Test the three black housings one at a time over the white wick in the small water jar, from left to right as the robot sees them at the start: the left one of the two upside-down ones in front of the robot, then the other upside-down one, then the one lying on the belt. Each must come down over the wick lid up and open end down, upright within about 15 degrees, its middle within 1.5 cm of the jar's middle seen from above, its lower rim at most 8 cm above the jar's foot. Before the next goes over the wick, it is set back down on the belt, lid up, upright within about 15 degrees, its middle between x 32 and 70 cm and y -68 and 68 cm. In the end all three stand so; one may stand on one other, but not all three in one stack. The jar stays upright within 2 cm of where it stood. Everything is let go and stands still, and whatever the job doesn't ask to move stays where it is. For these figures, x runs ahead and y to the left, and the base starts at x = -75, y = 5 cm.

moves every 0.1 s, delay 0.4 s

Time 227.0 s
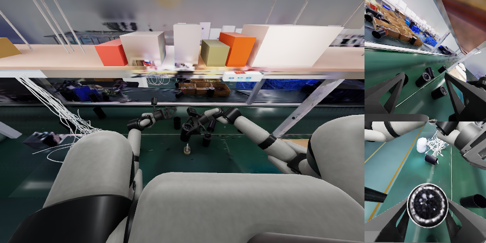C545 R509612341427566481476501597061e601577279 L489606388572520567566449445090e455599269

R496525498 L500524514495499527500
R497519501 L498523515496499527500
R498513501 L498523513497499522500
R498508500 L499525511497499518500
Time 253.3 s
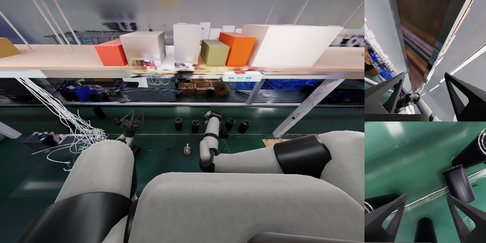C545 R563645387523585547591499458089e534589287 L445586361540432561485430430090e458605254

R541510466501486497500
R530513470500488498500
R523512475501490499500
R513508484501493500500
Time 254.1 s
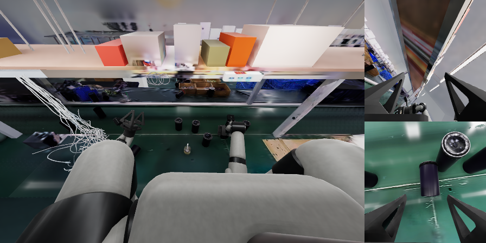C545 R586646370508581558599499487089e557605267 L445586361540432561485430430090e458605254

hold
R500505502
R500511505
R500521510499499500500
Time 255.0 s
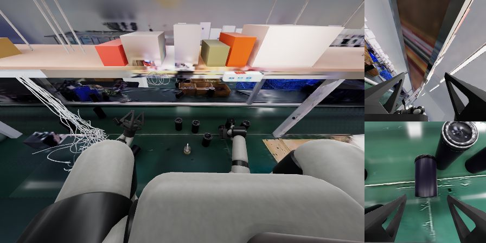C545 R587656373506581558600499491089e559604267 L445586361540432561485430430090e458605254

R501502504500501499460
R501499502500501499460
R500498502500501500460
R500498501500500500460
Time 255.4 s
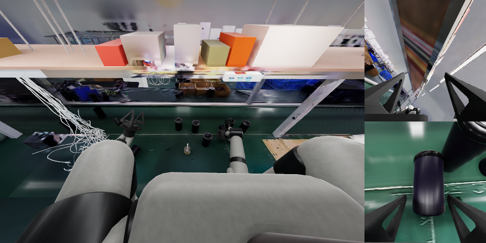C545 R587661377504581559600500493089e559603271 L445586361540432561485430430090e458605254

R500498501500500500460
R500498501500500500460
hold
hold
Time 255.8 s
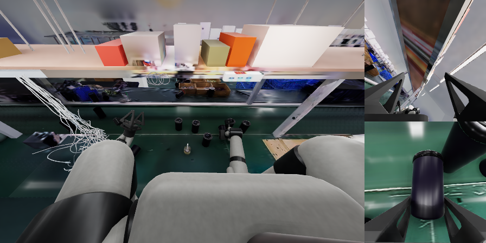C545 R587661377505581559600500492060e559603271 L445586361540432561485430430090e458605254

hold
hold
hold
R497492498501499500490 L508499502500502503500
R495483496502497501490 L515499504500503506500
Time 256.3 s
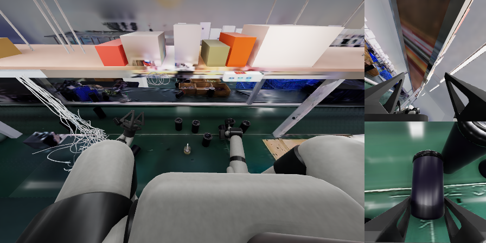C545 R587660377505581559600500492060e560603270 L445586361541432561485430430090e458605254

R489465492504492503490 L533500509500507512500
R485454487505488504490 L547499513500509517500
R481454491508484505490 L554497515501510519500
R478463494510480507490 L554497515501510520500
R476471496510478508490 L554500515500510520500
R476474498511478507490 L553500516499510521500
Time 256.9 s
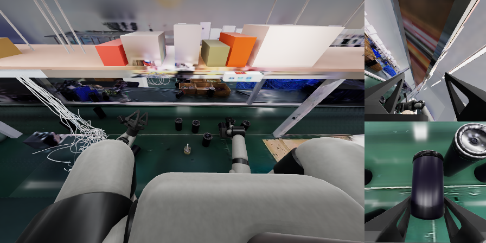C545 R582645375494576565600505504060e564605264 L459588364558441556491427432090e456604256

R478473500511479507490 L553500517499510521500
R477471501511479507490 L553499517500510521500
R477471501512479507490 L554499516500510520500
R476470502512479507490 L554500516500510520500
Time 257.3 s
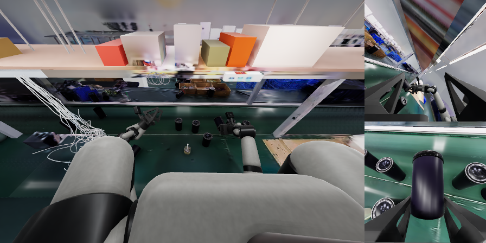C545 R572634375469565569594512531060e572605258 L479588369577457547499426433090e453601262

R477471501511479507490 L553500517500510520500
R477471501511478507490 L551500518500510521500
R480473501511480507490 L547499517500509519500
R481475502510482506490 L546496516501508517500
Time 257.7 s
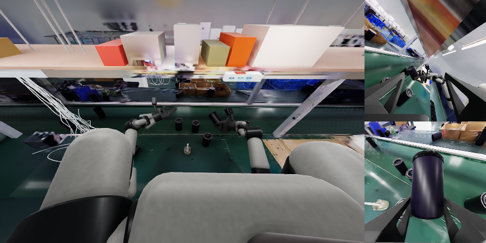C545 R561621375439547564576514563060e578604258 L505589375594484531510428432090e451594275

R485480501508485505490 L537498514501506514500
R487483501507488504490 L530498511501505511500
R490488500504492503490 L519499508500503507500
R492493499503494502490e505495505 L513499505500502505500
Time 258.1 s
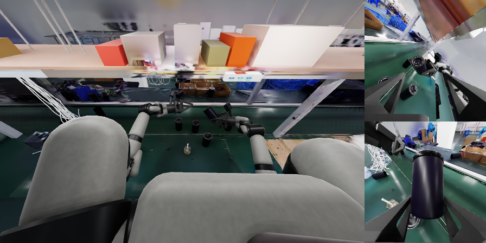C545 R553612376421533552558511581060e581602261 L522591380598506520519431430090e452587287

R496496499502496501490e505496502 L506500503500500503500
R499499498 L503500501
L502501501
R499499498 L501501501
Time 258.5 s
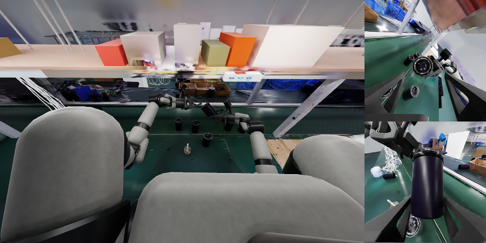C545 R549607377414525544547507588060e582600264 L531590383598517514521433429090e456580295

hold
hold
hold
hold
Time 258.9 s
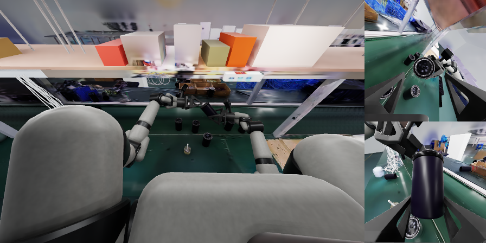C545 R549607377413526543546507589060e583600265 L531590383597517514522434429090e456580295

L507503500
L513505500
L523508499
L527509501
L527510500
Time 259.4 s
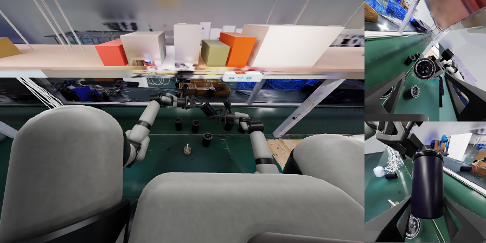C545 R549607377413526543546507589060e583600265 L532590383597518515523434429090e458580296

L525509500
L516507501
L511504500
L504503501500500500460
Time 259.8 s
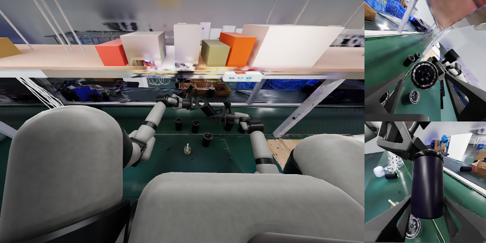C545 R549607376413526543546507589060e583600265 L542593383597518514523434428090e462580297

L502502500500500500460
L500500500500500500460
L500499500500500500460
L500499500500500500460
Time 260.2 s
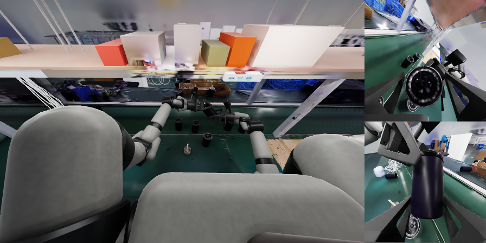C545 R549607376413526543546507589060e583600265 L547595383597518514523434429076e465581297

L500499500500500499460
hold
hold
hold
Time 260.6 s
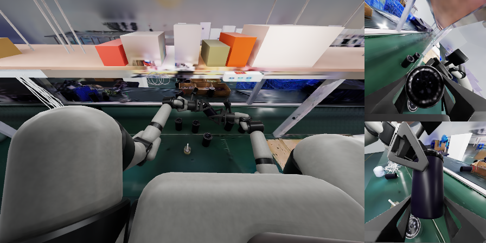C545 R549607377413526543546507589060e583600265 L547596383597519514523434429062e466581297

hold
R500499500500500500531
R500499500500500500531
R500499500500500500528
R501500501500501500509
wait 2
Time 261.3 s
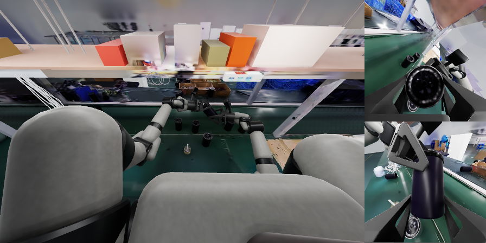C545 R549606376413525542545507589082e583600265 L547596383597518514523434429062e466581297

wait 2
R506506497 L496496502
R512511493 L492491505
R529522487498502499500 L482482510
R542530482497503497500 L475471515
R554521488494508493500 L469468513504502502490
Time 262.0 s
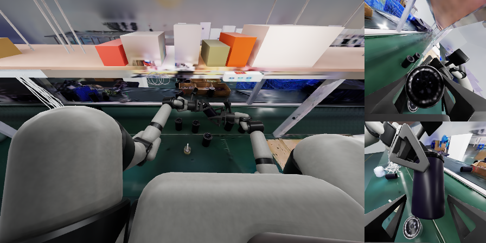C545 R549607376413525543545506589089e584600264 L547596383597518514523434429062e465580298

R557505495492512490500 L469472506506505504490
R554492501493513488500 L474492486510511508490
R548491503495512489500 L481509471515515511490
R539496502495510492500 L486519462516516512490
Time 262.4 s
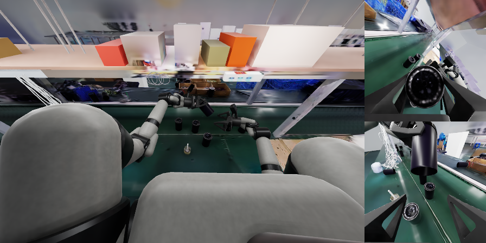C545 R565616371417530547551507585089e586600259 L538589387597519513523434428062e461577299

R532497502495509493500 L484522462515516512490
R522497502497506495500 L483523462515516513490
R514496503499504496500 L484521462516516513490
R509498502499503498500 L485520461516516512490
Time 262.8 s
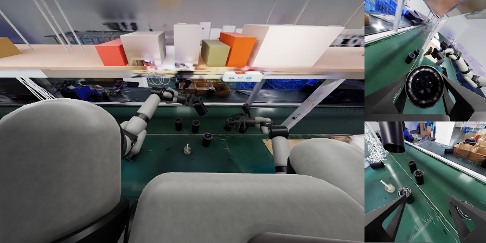C545 R583613371430545556565507576089e592598257 L531589379596530500515451414061e451572298

R506499501 L485521461516516512490
R504498501 L484522461515516513490
R503499501 L484521461515517513490
R503499501 L485525463514516512490
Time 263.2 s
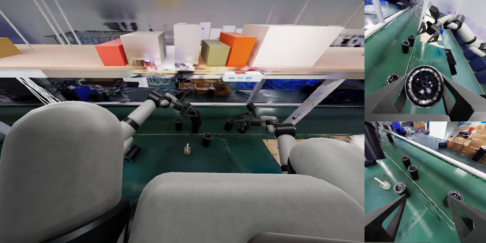C545 R589612371435549558569506572089e594596257 L525598363588547489501474403061e439570291

R504499501 L486530465514515511490
R503499501 L491538477508509507490
R502499501 L496541490503503503490
L499538500
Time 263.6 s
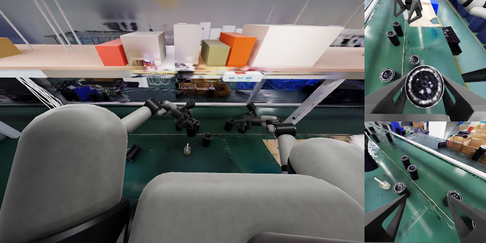C545 R589612371435550558569506572089e594596257 L520608349575564483481495402061e431568284

L503532499
L504523501
L503519501
L502512501
